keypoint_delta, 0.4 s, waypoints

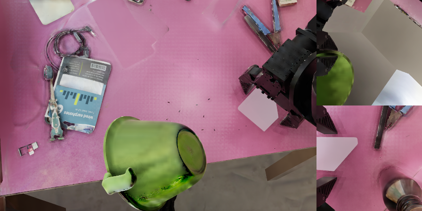R 215 1010 259, 0 100 -1, 73 -1 -69, 84. L 14 872 136, 13 -42 90, -70 -68 -21, 11. Camera 1026, 0 97 25, 100 0 0

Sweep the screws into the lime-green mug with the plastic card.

R499516501496499504503501499 L500500500508507502493493498
